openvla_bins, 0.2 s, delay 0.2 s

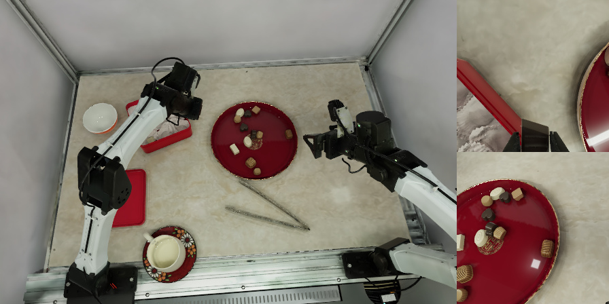R 263 -52 832, -44 -33 83, 89 -30 35, 90. L -119 -141 954, 17 -2 98, 96 25 -16, 22. Camera 927, 0 -40 -92

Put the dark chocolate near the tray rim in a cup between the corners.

128 128 128 128 128 128 255 113 124 132 124 134 139 52
